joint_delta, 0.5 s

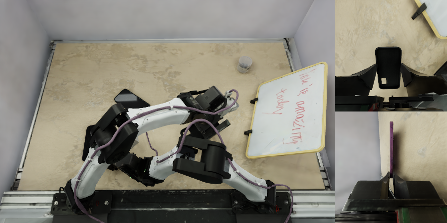R joints 77 135 72 43 24 83, 168 271 31, 59 74 -33, 0 -40 -92, 8. L joints -60 126 100 -33 0 2, 268 -134 61, 24 -44 -86, -87 -49 0, 75. Camera -157 11 957, 48 0 -88, 0 -100 0

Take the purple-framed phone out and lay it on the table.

R500500500500500500492 L461542528550475463483
